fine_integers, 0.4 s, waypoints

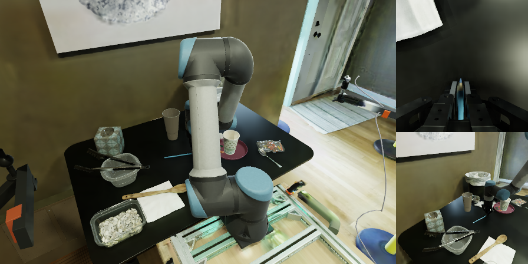R 526 -58 20, 1 -1 -100, -97 24 -1, 6. Camera -355 387 852, 72 -39 -58, -47 -88 1
52567,-5790,2004,-19331,24757,-133,639

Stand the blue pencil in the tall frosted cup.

57345,-202,13731,-22520,23953,-3567,21
